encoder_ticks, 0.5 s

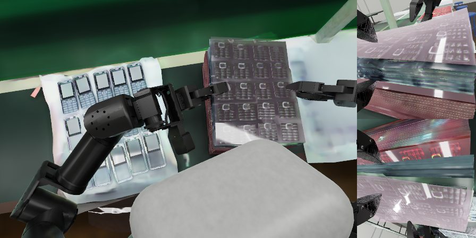R joints 40 -73 -31 -98 62 -59 -13, 349 -333 181, 39 72 -57, 7 59 80, 58. L joints -23 26 -40 -111 -59 -34 -47, 376 -123 184, 23 -79 -56, 6 59 -81, 68. Camera 152 33 882, 22 -3 -97, -15 -99 0
2506,1213,1698,930,2759,1376,1898,58,1788,2346,1588,788,1374,1665,1510,68

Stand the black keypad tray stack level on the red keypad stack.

2497,1202,1716,944,2775,1382,1857,56,1786,2329,1577,801,1360,1665,1526,64
